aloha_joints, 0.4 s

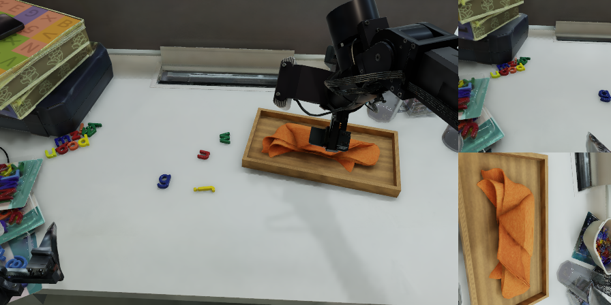R joints 21 103 97 -45 8 -63, 460 -161 198, 60 7 -80, 79 -19 58, 87. L joints 1 3 0 -6 -2 0, 242 301 132, 98 1 -18, 2 -100 2, 88. Camera -28 -14 617, 67 2 -74, 4 -100 0
[0.009, 0.047, 0.001, -0.108, -0.043, -0.009, 1.00, 0.360, 1.805, 1.689, -0.793, 0.136, -1.104, 0.99]

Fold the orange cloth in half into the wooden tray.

[0.009, 0.047, 0.001, -0.108, -0.043, -0.009, 1.00, 0.363, 1.809, 1.685, -0.811, 0.120, -1.116, 1.00]
